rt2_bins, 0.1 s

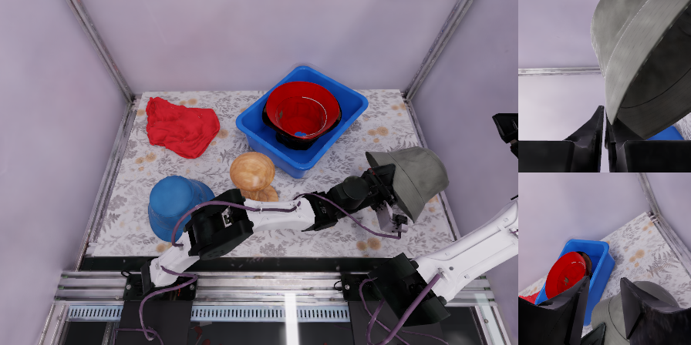R 238 -457 433, 98 -14 -15, -21 -80 -56, 33. L 256 -319 226, 39 -92 -4, -2 4 -100, 3. Camera -123 12 859, 51 2 -86, 0 -100 -2

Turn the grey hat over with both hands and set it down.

0 128 128 128 128 128 128 160 128 128 128 128 128 128 255
